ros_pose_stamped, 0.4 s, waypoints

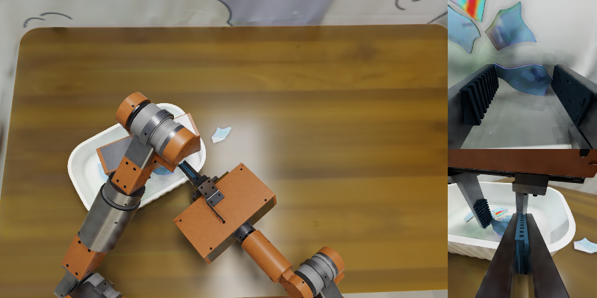R 411 96 75, 74 59 -32, 62 -78 -1, 0. L 428 150 43, -1 1 -100, 37 -93 -2, 52. Camera 254 55 768, 27 -4 -96, -4 -100 3
right_pose: {position: {x: 0.4109, y: 0.0958, z: 0.0753}, orientation: {x: -0.768, y: -0.268, z: -0.548, w: 0.195}}
right_gripper: {position: 0.0000}
left_pose: {position: {x: 0.4275, y: 0.1501, z: 0.0429}, orientation: {x: -0.982, y: -0.190, z: 0.003, w: 0.007}}
left_gripper: {position: 0.0523}

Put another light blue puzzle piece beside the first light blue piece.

right_pose: {position: {x: 0.4106, y: 0.0956, z: 0.0752}, orientation: {x: -0.768, y: -0.268, z: -0.548, w: 0.195}}
left_pose: {position: {x: 0.4586, y: 0.0999, z: 0.0961}, orientation: {x: -0.995, y: -0.102, z: 0.000, w: 0.004}}
left_gripper: {position: 0.0465}
